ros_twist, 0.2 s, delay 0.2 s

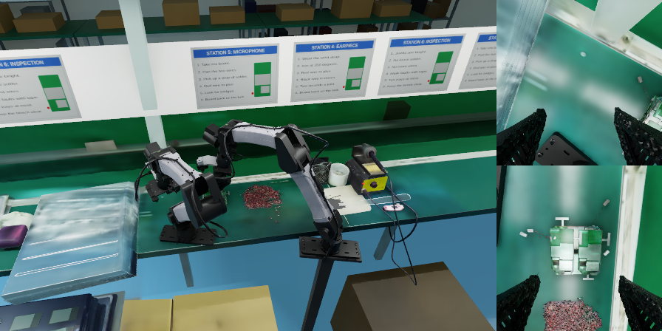R 205 177 96, -7 26 -96, 97 25 0, 93. L 117 364 88, 26 23 -94, 67 -74 0, 79. Camera -668 -41 902, 77 9 -63, 11 -99 0

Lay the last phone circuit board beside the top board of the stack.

finished: true
